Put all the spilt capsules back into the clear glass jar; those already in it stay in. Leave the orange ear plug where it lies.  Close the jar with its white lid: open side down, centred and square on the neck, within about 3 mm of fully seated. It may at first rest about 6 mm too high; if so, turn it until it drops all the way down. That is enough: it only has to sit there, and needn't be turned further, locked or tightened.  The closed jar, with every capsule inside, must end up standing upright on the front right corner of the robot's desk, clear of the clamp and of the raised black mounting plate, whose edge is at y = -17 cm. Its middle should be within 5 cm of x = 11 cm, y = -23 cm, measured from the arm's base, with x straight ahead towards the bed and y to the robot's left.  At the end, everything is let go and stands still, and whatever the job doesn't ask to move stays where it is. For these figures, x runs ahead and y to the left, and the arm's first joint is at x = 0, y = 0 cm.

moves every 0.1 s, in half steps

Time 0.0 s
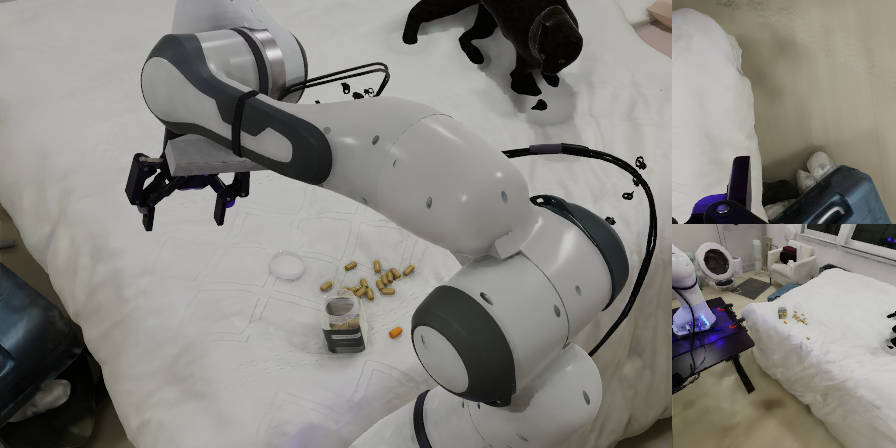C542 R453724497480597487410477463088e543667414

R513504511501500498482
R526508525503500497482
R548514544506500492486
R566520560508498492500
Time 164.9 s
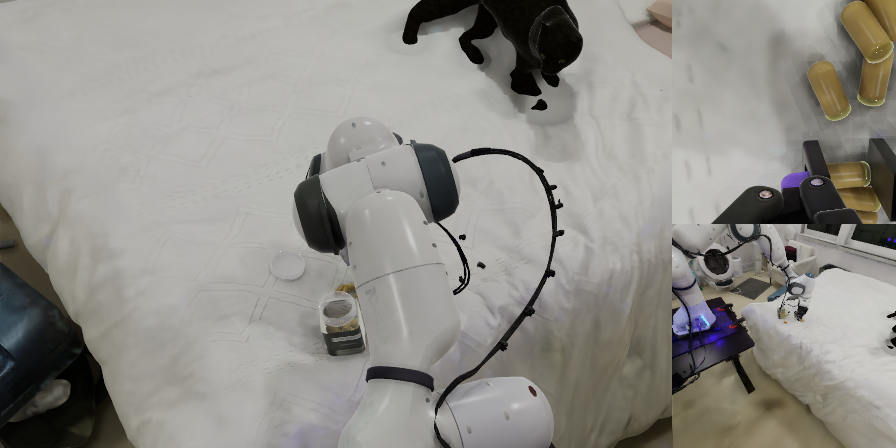C542 R521856602500600500460500591026e515719508

R499434506501492498490
R500404500499484496490
R501374485498472492490
R501356469495462487490
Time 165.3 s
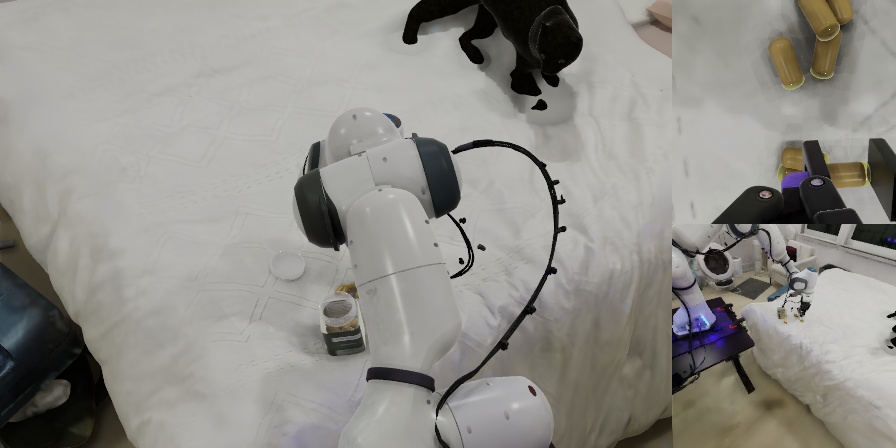C542 R520846606500600503451497587026e515715506

R497358443494456485490
R492368426492452485490
R483396401492452483490
R477418386492450483490
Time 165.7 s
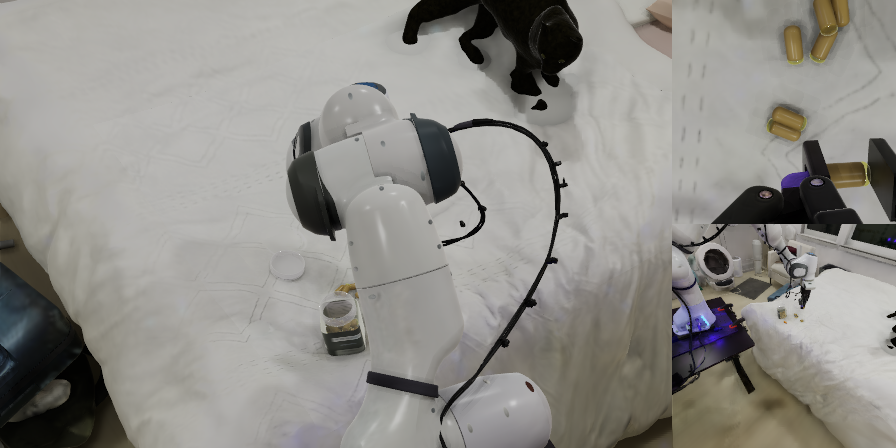C542 R518831604505600505434500575026e513704500

R472448373494454485490
R467468370497456486490
R474480383497464488490
R476486382497466488490
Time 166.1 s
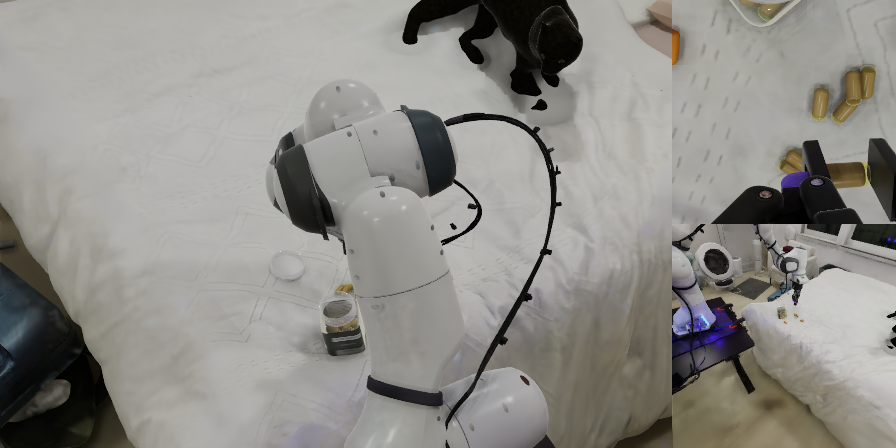C542 R510826590510599505418506557026e510693491

R477486388499466488490
R479486394500468490490
R488484416500478492490
R492482426501480494490
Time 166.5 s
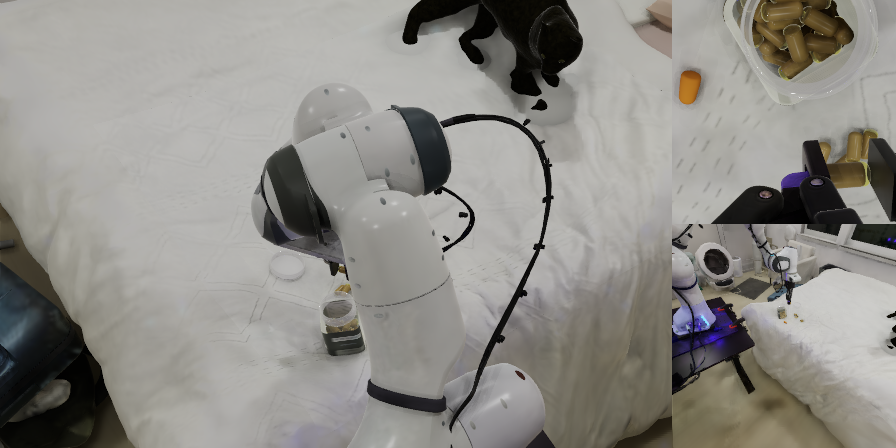C542 R505827579513599506411509545026e508689485

R496482433501482494490
R497482437501482494490
R496484439501484494490
R497484445501486496490
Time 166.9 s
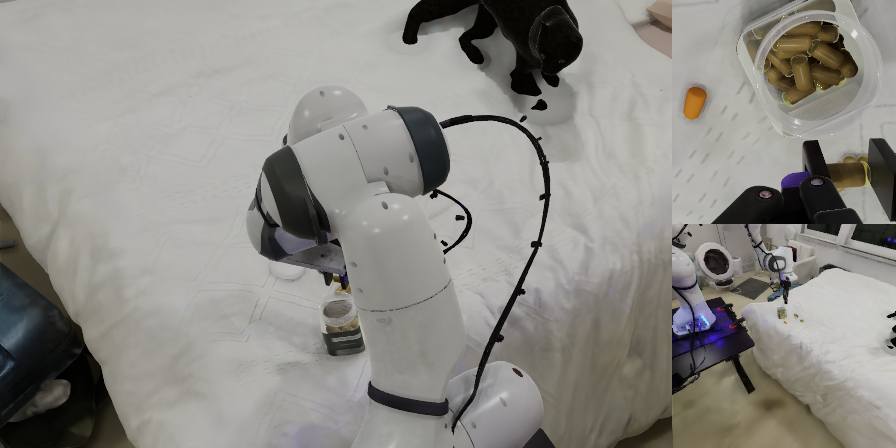C542 R503828574515599508408511537026e507686482

R501482452501488496490
R504482456499490496490
R504482458499490496490
R504482458501492496490
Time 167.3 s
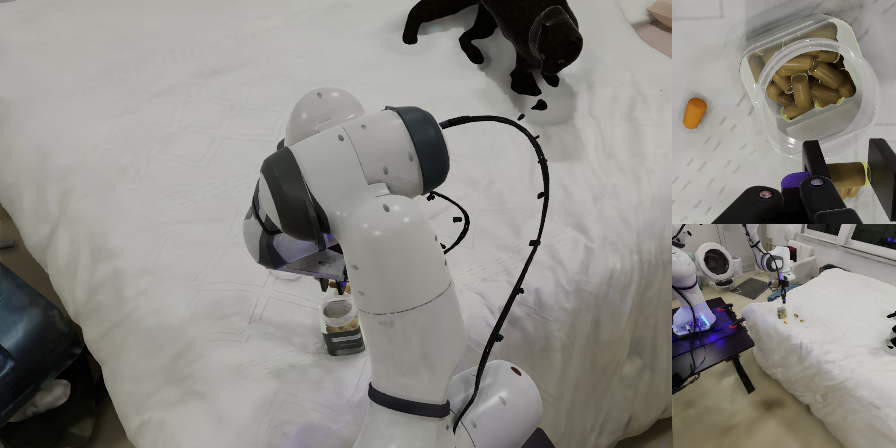C542 R501828571516598508406512533026e507685481

R502484458501490496490
R503484462501494498490
R507484468
R510482473
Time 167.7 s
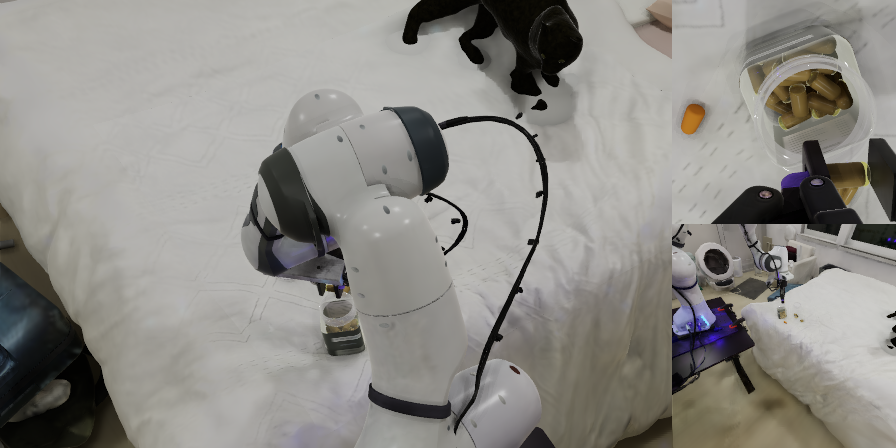C542 R500828569516598509406512531026e507684479

R512482474
R510482475
R510484475
R507486478
